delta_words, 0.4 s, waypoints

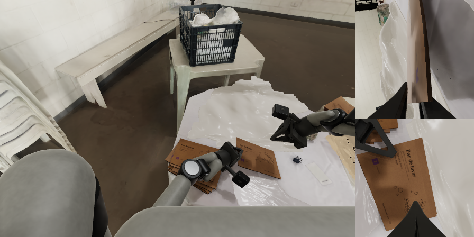R 337 500 382, -48 85 22, 41 0 91, 0. L 231 575 377, 79 36 49, -37 92 -8, 13. Base. Camera 630, -1 72 70, 100 1 0

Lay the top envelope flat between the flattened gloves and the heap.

R down 1 tipaway 0 L right 1 down 19 away 2 tipnear 12 ccw 2 tipleft 6 open 31 B500500500
